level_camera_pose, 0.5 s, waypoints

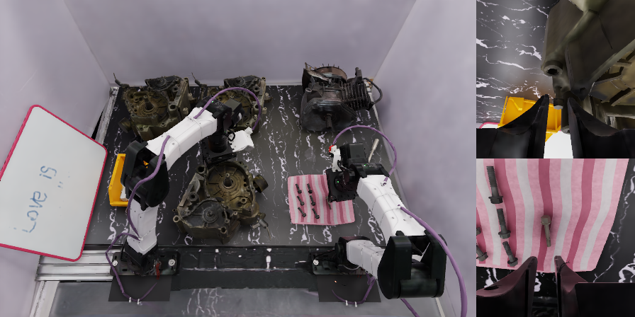R 311 882 377, -4 95 31, 99 1 11, 20. L -98 827 473, -4 100 -1, 34 0 -94, 19. Camera 949, 0 86 51, 100 0 0
R578721344496595531599501511020 L475707368496600499534500406019

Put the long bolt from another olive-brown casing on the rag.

R578719345495594533599501511020 L476707368496600499534500406019
